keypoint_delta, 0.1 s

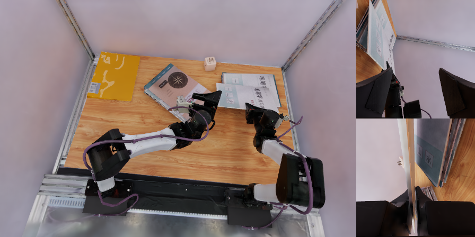R 352 801 432, 14 41 90, -3 91 -41, 5. L 166 678 390, 34 19 92, 1 -98 20, 77. Camera 921, 2 91 41, 100 -2 0

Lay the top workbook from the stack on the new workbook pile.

R467463496520479502520472509 L506515496512513499499519488
